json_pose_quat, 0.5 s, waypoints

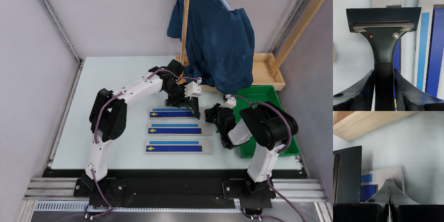R 370 -174 28, 92 18 -34, -1 -88 -48, 0. L 371 -34 97, 6 -55 -83, -100 0 -7, 28. Camera -126 11 858, 51 2 -86, 1 -100 -2
{"right": {"position": [0.370, -0.174, 0.028], "rotation": [0.203, -0.807, 0.140, -0.536], "gripper": 0.000}, "left": {"position": [0.371, -0.034, 0.097], "rotation": [0.180, 0.670, -0.684, 0.226], "gripper": 0.028}}

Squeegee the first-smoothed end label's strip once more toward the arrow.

{"right": {"position": [0.366, -0.175, 0.021], "rotation": [0.200, -0.815, 0.138, -0.526]}, "left": {"position": [0.370, -0.036, 0.084], "rotation": [0.174, 0.677, -0.679, 0.224], "gripper": 0.000}}
